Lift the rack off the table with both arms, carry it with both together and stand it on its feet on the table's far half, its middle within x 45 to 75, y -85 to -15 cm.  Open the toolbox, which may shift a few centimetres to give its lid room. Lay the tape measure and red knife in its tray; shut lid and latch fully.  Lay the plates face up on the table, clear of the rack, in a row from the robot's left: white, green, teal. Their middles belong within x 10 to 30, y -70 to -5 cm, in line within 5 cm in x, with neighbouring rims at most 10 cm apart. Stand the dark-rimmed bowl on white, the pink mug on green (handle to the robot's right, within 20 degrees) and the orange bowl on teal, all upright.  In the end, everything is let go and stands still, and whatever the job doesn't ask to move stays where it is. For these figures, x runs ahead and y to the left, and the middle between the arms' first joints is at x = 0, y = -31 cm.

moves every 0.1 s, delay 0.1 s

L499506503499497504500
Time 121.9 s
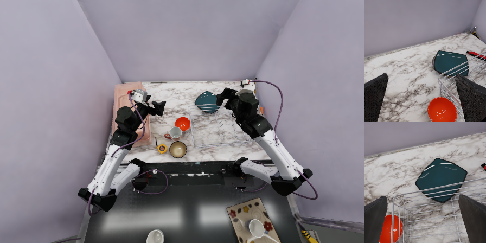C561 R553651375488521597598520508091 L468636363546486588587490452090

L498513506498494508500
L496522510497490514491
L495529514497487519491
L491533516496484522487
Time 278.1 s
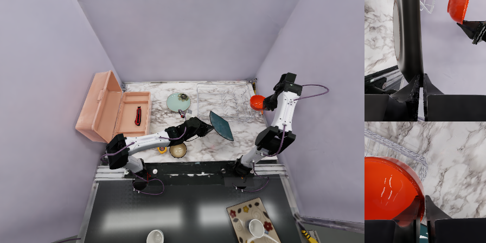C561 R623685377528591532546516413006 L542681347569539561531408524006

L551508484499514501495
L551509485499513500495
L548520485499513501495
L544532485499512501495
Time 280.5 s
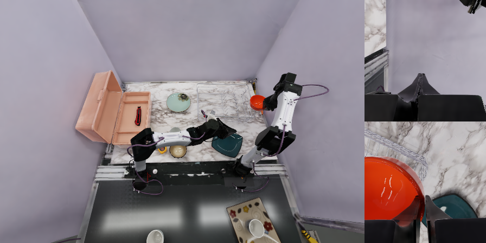C561 R623685377528591532546516413006 L570678342583524550520403514000

L500493500
L500493500
L493504499500503501514
L485515499499505504507
L476527498498507507508
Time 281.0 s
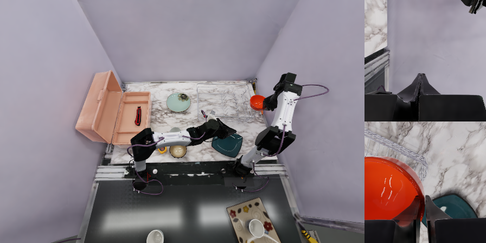C561 R623685377528591532546516413006 L569681342583527548522404515010

L470530497498509508500
L475511501500506504500
L476506501500507503500
L476507498500508503500
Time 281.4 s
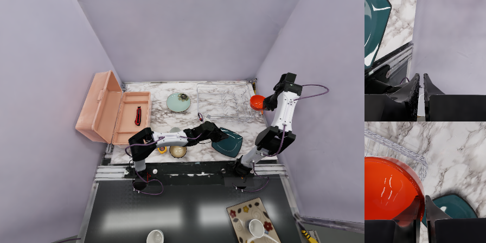C561 R623685377528591532546516413006 L563693341583537543533407517007

L479506498500507503500
L476513499500508505508
L475516499499509505508
L478511498500507504506
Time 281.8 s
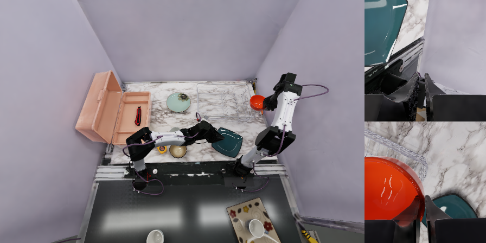C561 R623685377528591532546516413006 L558699340583543537539410517012

L475516499499507505505
L475517498499508505505
L479510498500508503500
L478514499500507504500
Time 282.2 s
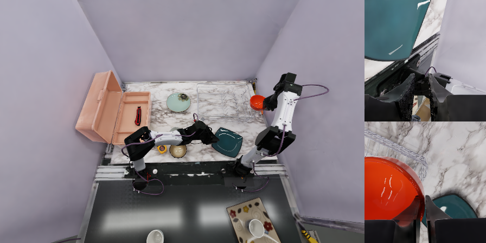C561 R623685377528591532546516413006 L550709340581551530548414517019

L480514498500507504500
L482516497500507503500
L485517499500505502500
L490516500500504500500
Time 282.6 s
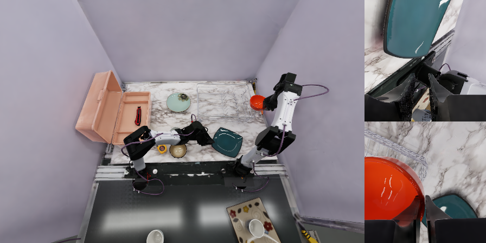C561 R623685377528591532546516413006 L546716339579556525554417516019

L495515500501503498500
L499510502501502497500
L500511504501501497500
L500510504501501497500
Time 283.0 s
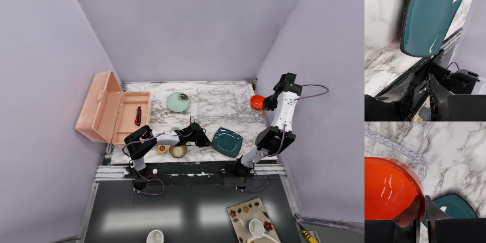C561 R623685377528591532546516413006 L544720338579557524555418515019

L500510504501501497500
L500509504
L500508505
L500507505501501497500
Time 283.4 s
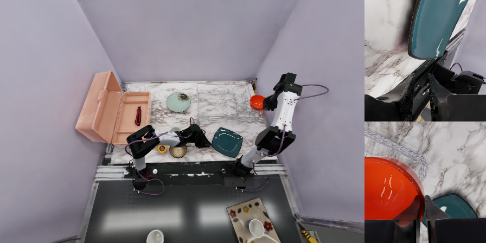C561 R623685377528591532546516413006 L544723338579556523554417515019

L499507504501500497500
L499509504
L499506504
L500502505
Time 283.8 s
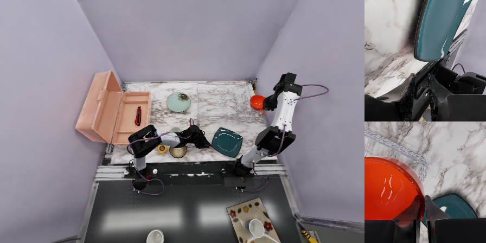C561 R623685377528591532546516413006 L544726338579556523554417515019

L500500505
L500499505
L500500504
L499500504
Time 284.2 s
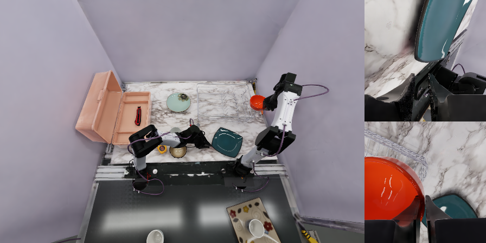C561 R623685377528591532546516413006 L544726338580555524553417514019

L499501503
L499501502
hold
hold
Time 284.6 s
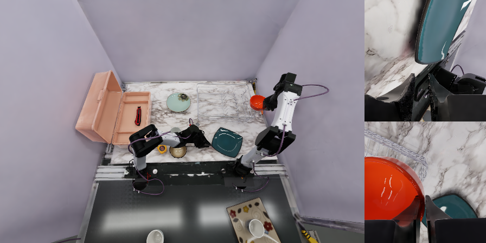C561 R623685377528591532546516413006 L544726339580554524552416515019

hold
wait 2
L504506502500498501500
L508512504500496502500
L508512504500496501500
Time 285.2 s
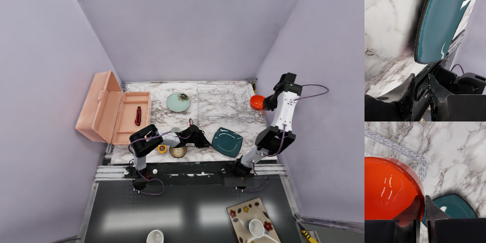C561 R623685377528591532546516413006 L544727339580554524552416514019

L511508505501496501500
L515500507501496498500
L516495507501496497500
L519493506501497497500
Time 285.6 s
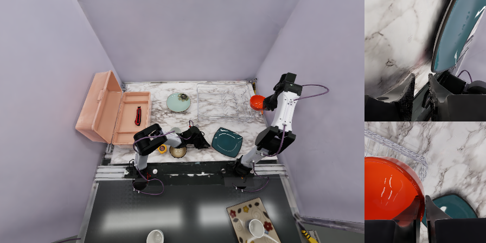C561 R623685377528591532546516413006 L544734340578558525556419516019

L520490506502497496500
L521489506502497496500
L521490506502497496500
L521490506501497497500
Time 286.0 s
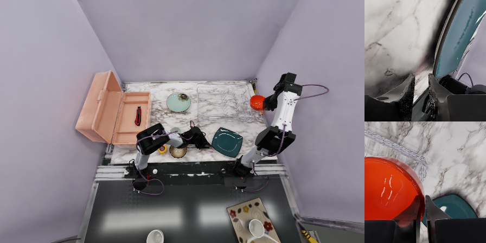C561 R623685377528591532546516413006 L546735340578558525555418517019

L521489507501498496500
L519489506501498497500
L516490505501498497500
L513490504501498498500
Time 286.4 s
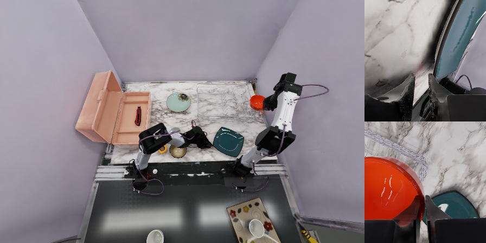C561 R623685377528591532546516413006 L548735341578557525555418516019

L512490503501498498500
L512490503501498498500
L511490503501498498500
L510490502501498498500
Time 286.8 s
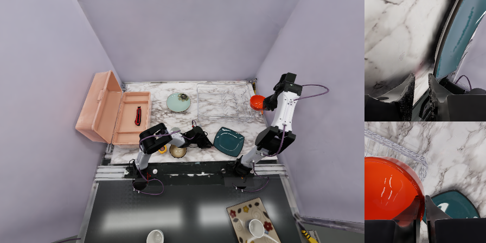C561 R623685377528591532546516413006 L549735341578557526555418516019

L507491502
L504493502
L502494502
L501495501
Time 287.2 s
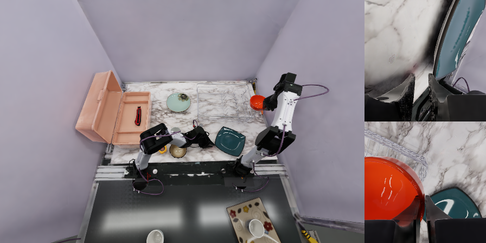C561 R623685377528591532546516413006 L551734342578556527554417516019

L501496501
L501496501
L501496500
L501496501
L501496501
L501496501
L501497500
L500497500
L500497500
L500497500
L500497500
L500497500
L500497500
L500497500
L500497500
L500498500
L500498500
L498498500
L495498499
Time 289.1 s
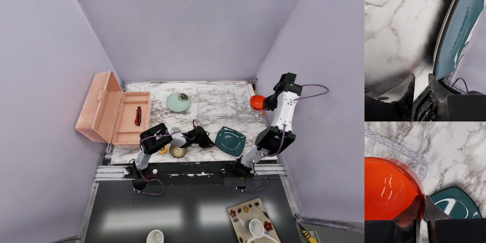C561 R623685377528591532546516413006 L551734342578556528554417517019

L492499498
L490502496
L487505494499500501510
L486507493499501501510
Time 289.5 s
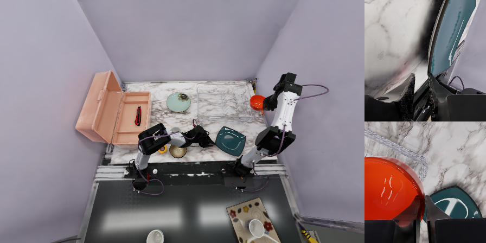C561 R623685377528591532546516413006 L551729342580552529550415515022

L484511492498501503518
L483514492497501505512
L485516493497501506508
L486518494497501506500
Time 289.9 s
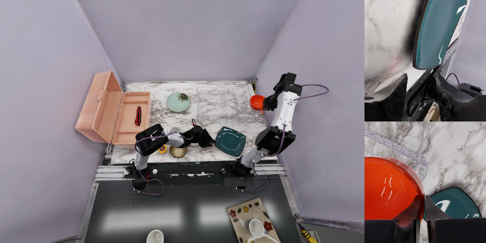C561 R623685377528591532546516413006 L551726342581550530548413514039

L486522494496501507500
L486525493496501507500
L486525493496501507500
L486525493496501507500
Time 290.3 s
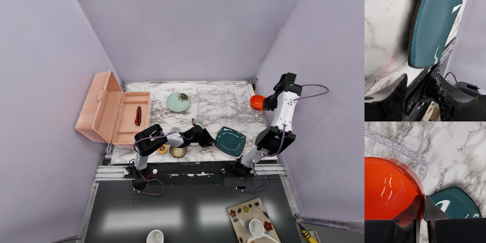C561 R623685377528591532546516413006 L550725342582549530547413513039

L488522494496501507500
L491517497497500505500
L494512499498500504500
L496510499499500503500
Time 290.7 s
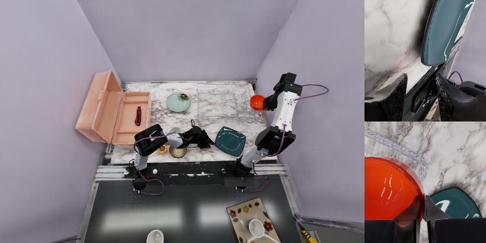C561 R623685377528591532546516413006 L548729340580553528551415516039

L498508499
L499506499
L499506500
L499505500
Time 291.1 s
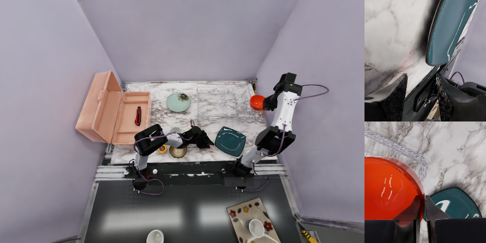C561 R623685377528591532546516413006 L547730340579554528552416516039

L499505500
L500505500
L500503500
hold
hold
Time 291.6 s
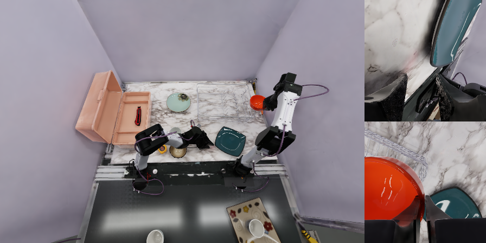C561 R623685377528591532546516413006 L547731340579555527553417516039

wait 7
L504498501
L507498502
L511498503
L515498504
L519495505
L521492506
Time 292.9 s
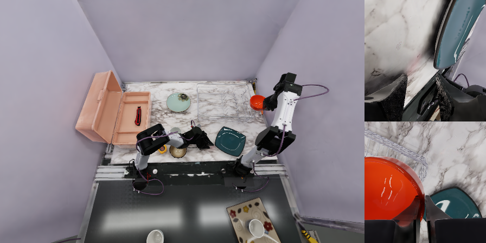C561 R623685377528591532546516413006 L548733341578556527554417517039

L520491506
L519493506
L515494504
L515495503
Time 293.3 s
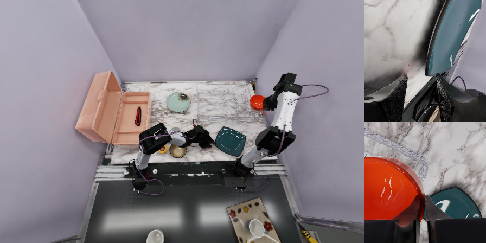C561 R623685377528591532546516413006 L552732343579555527553417516039

L515495503
L516494503
L517493502
L517493502
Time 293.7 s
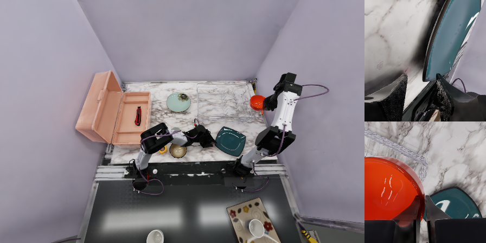C561 R623685377528591532546516413006 L553733343579556527553417516039

L516493501
L514494501
L511494501
L509494500
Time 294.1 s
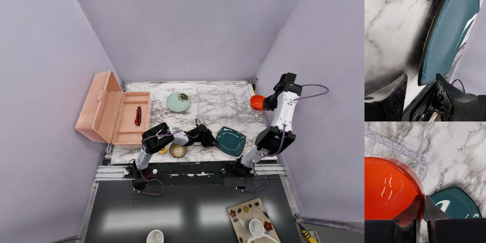C561 R623685377528591532546516413006 L555732344579556527553417516039

L509493500
L510493501
L509493501
L505496501
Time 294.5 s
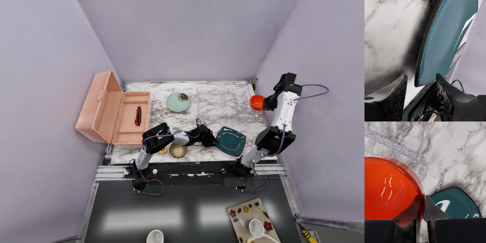C561 R623685377528591532546516413006 L557731344579555527553417516039

hold
hold
hold
hold
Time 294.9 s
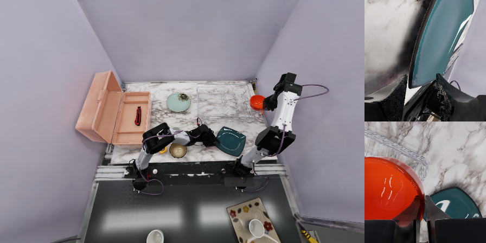C561 R623685377528591532546516413006 L558731344579555528552416516039

hold
L499501499500500500487
L499501499500500500487
L499502499500500500477
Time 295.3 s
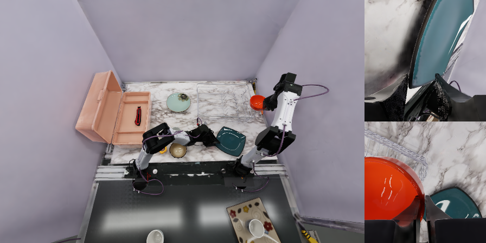C561 R623685377528591532546516413006 L558731344579555528553417516032

L499501499500500500486
L500500500500500499477
L500498500500500499485
L501497500501500498492
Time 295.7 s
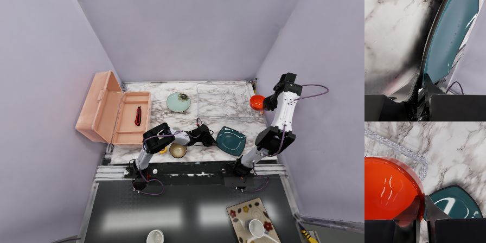C561 R623685377528591532546516413006 L557732344578556527554417517006

L500498500501500499494
L500498500501500499494
L500498500501500499494
hold
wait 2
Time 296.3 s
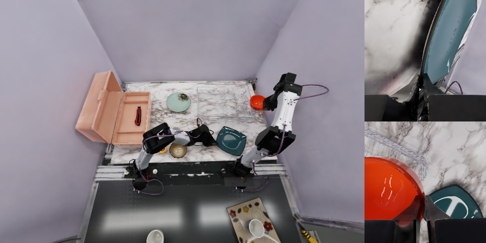C561 R623685377528591532546516413006 L558732344579555528553417517006

hold
L498501500
L498501500
L498501500
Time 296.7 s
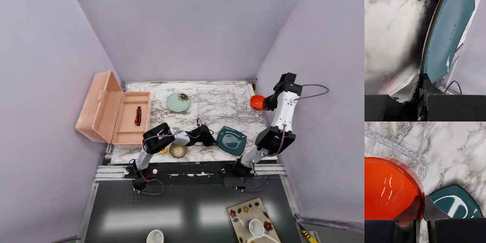C561 R623685377528591532546516413006 L558731344579555528552416516006

L498501499
L498502500
L498502500
L498501500
L500499499500500498495
L502497499501500496495
L505494499501499494495
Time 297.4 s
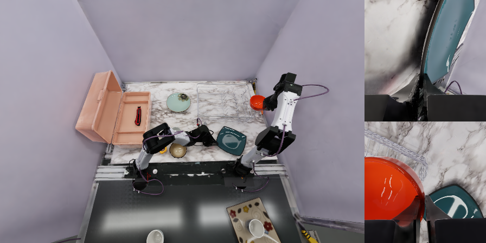C561 R623685377528591532546516413006 L558731344579554528552416516006

L509490499502499492495
L512488498502499490495
L515486498502498488496
L520486498501497489496
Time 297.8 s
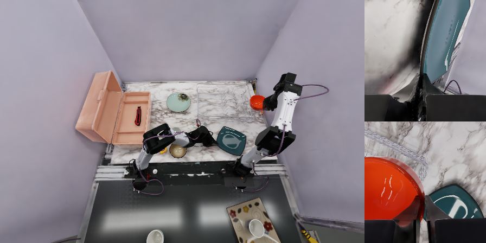C561 R623685377528591532546516413006 L558730343581550530548413514004

L524487498501497489496
L527488497501496490497
L530487497501496491497
L531487498501496491497
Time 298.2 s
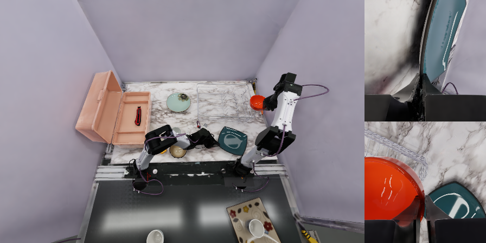C561 R623685377528591532546516413006 L561731342582547534545412514004

L530487499501497492497
L524487500500498492497
L522488501500499493497
L520490501500499494497
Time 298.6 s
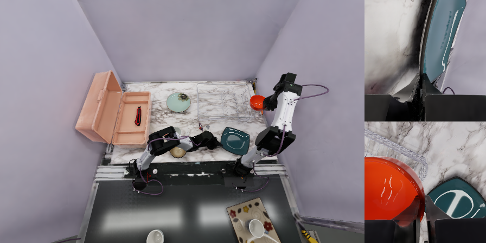C561 R623685377528591532546516413006 L565731341581545537543411515004

L521491501500499494497
L521493500499499494497
L520495499499499495497
L519495499499500495497
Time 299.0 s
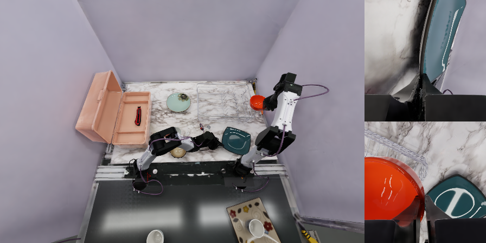C561 R623685377528591532546516413006 L567732341581544538542411515004

L516495499499500496497
L514494499499501496497
L512494499499501496497
L512494499498501496497
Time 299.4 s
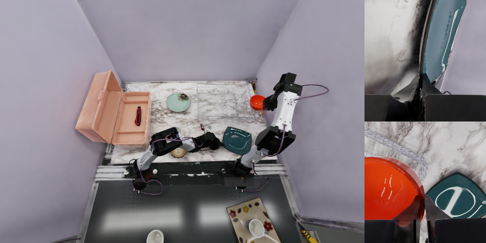C561 R623685377528591532546516413006 L568732341581544539542410515004

L512494499498501496497
L511494499499501496497
L507494499499501497497
L504494498
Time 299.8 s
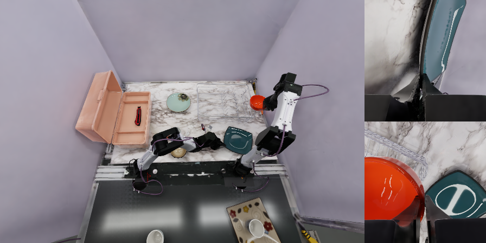C561 R623685377528591532546516413006 L570732341582543539540410516004

L503494499
L503494498
L503494499
L503495499
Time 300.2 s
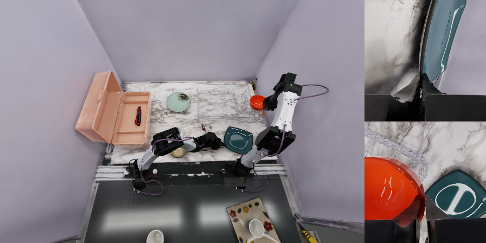C561 R623685377528591532546516413006 L571732341582543538540410516004

L503495499
L502495499
L502495499
L502495499
L501495499
L501495499
L501496499
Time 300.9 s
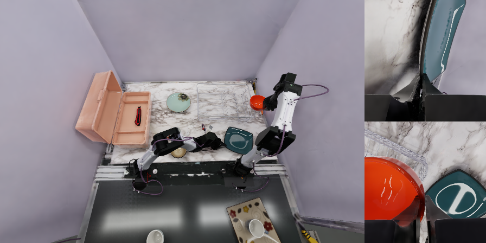C561 R623685377528591532546516413006 L571732341582543538540410516004

L501496500
L501496500
L501496500
L501496501
L501496501
